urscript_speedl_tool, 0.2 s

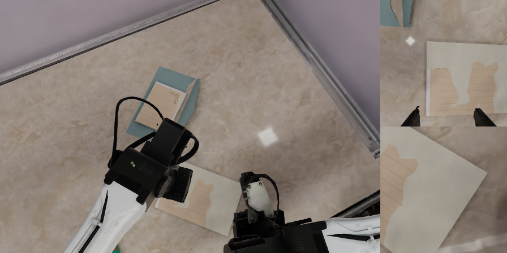R 125 704 65, -24 88 41, 96 16 22, 24. L -32 691 137, 17 98 14, 95 -12 -29, 54. Camera 766, 1 93 36, 100 -1 0

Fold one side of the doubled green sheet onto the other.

speedl(in_tool([0.000, 0.000, 0.000, 0.00, 0.00, 0.00]), a=5) # right
rq_move(191) # right
speedl(in_tool([0.000, 0.000, 0.000, 0.00, 0.02, 0.01]), a=5) # left
rq_move(107) # left
